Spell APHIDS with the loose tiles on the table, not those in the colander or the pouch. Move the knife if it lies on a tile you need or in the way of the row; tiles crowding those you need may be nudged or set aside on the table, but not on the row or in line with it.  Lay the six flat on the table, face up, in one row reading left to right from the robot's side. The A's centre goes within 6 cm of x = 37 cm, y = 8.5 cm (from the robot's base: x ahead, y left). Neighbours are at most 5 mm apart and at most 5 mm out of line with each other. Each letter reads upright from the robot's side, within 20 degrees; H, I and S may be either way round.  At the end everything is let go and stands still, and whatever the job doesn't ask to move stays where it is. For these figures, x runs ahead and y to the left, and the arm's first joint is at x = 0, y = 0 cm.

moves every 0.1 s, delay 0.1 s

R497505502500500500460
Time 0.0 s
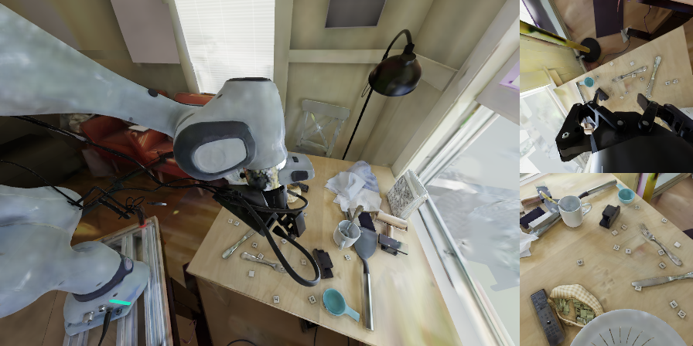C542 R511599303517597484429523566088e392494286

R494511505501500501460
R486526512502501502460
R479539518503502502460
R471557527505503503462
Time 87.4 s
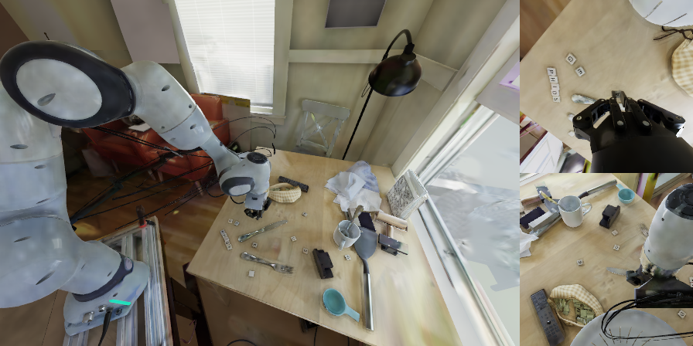C542 R494667356498600498574503567017e426515325

R462493492503433499490
R461492491503429499490
R459491491504424499490
R458491491504422499490
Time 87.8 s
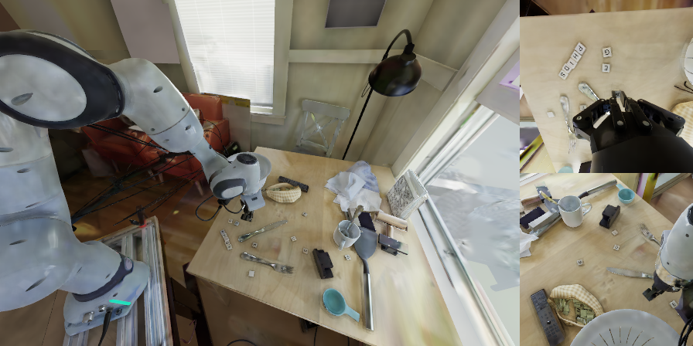C542 R484667354498600497515503599017e425512320

R457491491504420499490
R457491491504419498490
R457491491504420498490
R458491492504421499490
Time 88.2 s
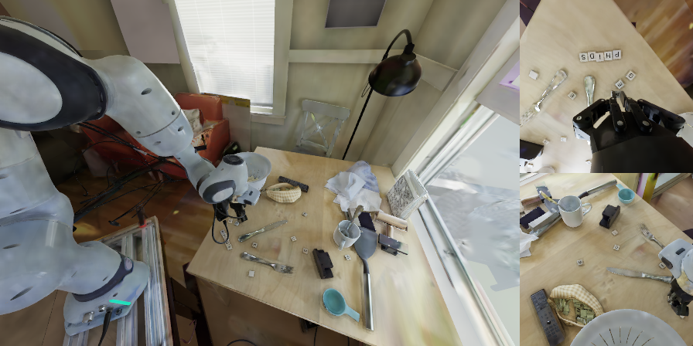C542 R473667353498600497439501579017e423508315

R460490492504424499490
R462490493504427499490
R466491494504433499490
R468491494504438499490
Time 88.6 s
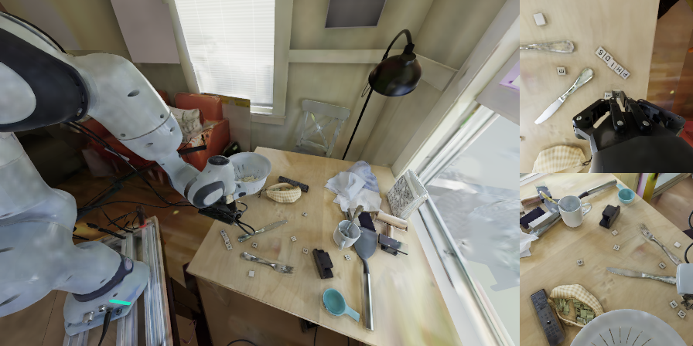C542 R462667351498600496402498518017e421506311

R472493495505446498490
R475495496505452498490
R479502497505461498490
R482509498504468499490
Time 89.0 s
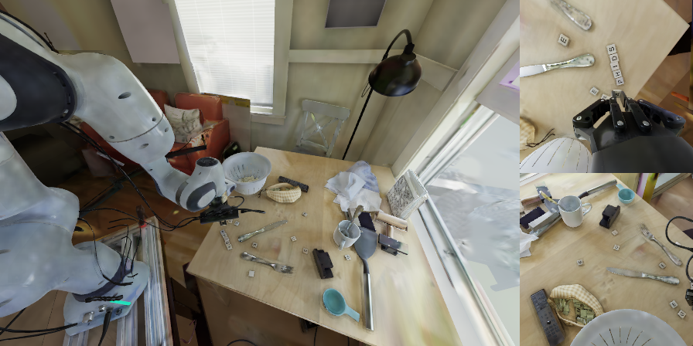C542 R456667350498600497404498473017e420505309

R487512500504478499490
R491515501504485499490
R494511504504491500490
R495507505504494500490
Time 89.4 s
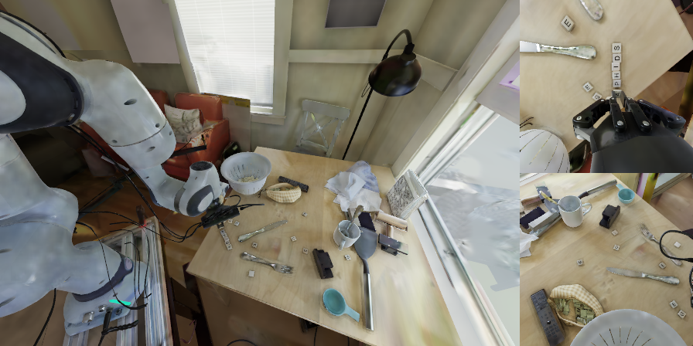C542 R452671348499600496412498453017e422506310

R497503507504496499490
R500500507504497499490
R500499507504497499490
R500499507504498499490
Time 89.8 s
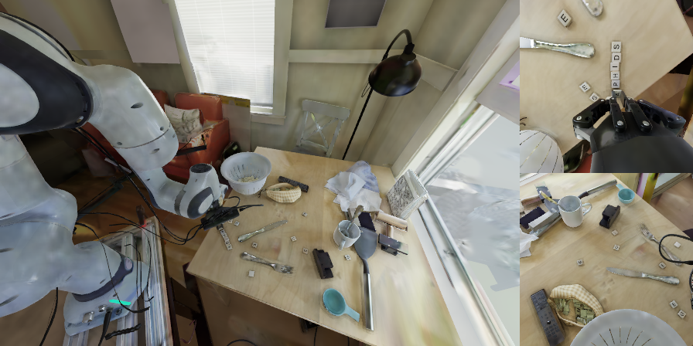C542 R452672348499600497413498451017e423507311

R499500506503498499490
R498500503
R497500501
R498500499
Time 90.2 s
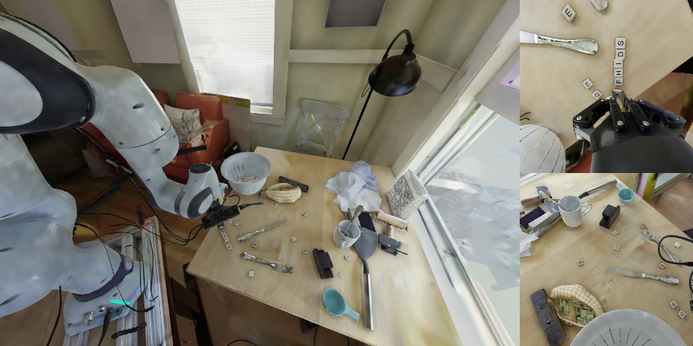C542 R452672350500600500413500450017e423507312

R498499498
R499499498
R499499498
hold
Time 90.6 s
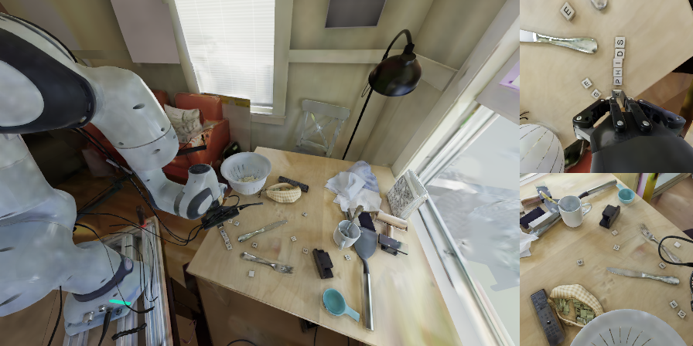C542 R451672350500600500414500450017e423507312

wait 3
R500500499
R500502498
R500504499
R500506499
R499507500
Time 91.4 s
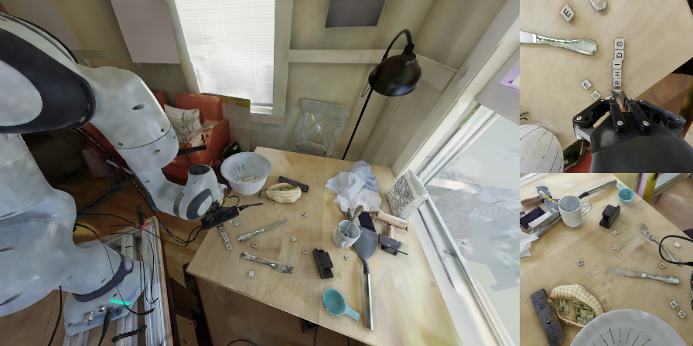C542 R452672349501600500414500449017e423507312

R499508500
R500508500
R501507499
R501506499
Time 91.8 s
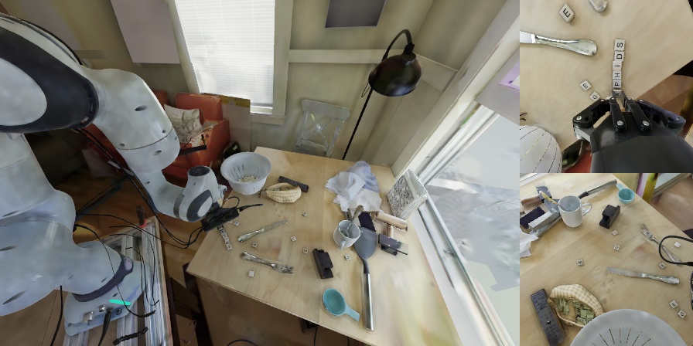C542 R452673348501600500414500449017e423508313

R502506499
R501505500
R501505501
R500504502
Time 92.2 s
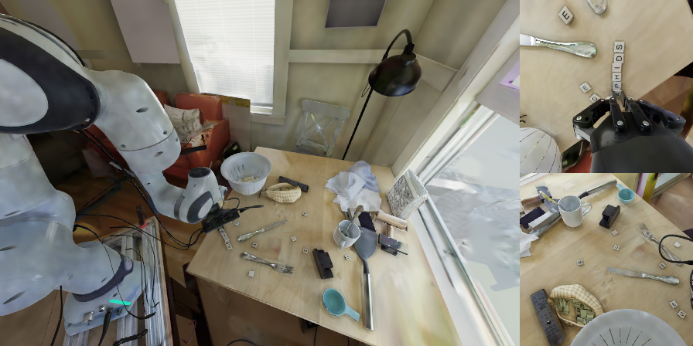C542 R452673347501600500414500449017e424508313

R500504502
R500504502
R500504502
R500504502
R501503502
R502502503
R503501502
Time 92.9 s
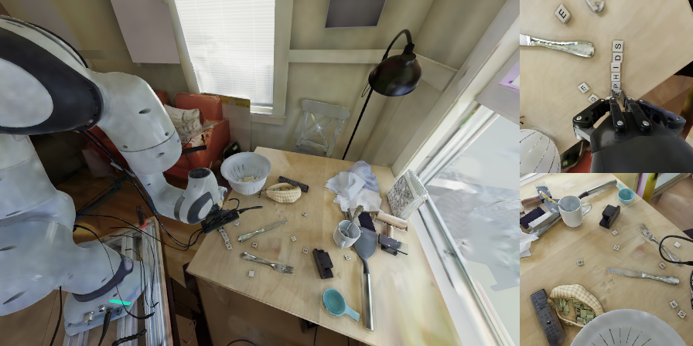C542 R451674347500600500414500450017e425509314

R502501502
hold
hold
hold
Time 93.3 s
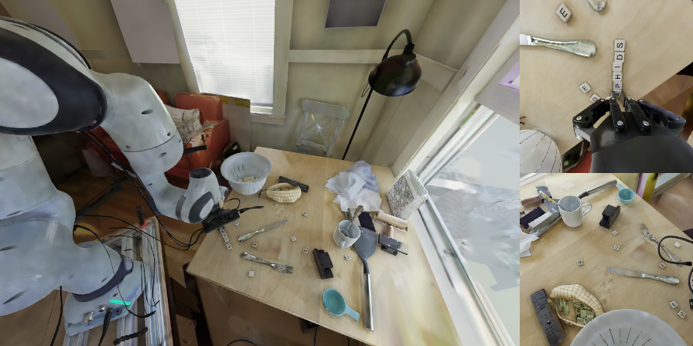C542 R452675348500600500413500450017e425509314

hold
hold
R500499499500500500526
R500499499500500500526
R500490499500500500526
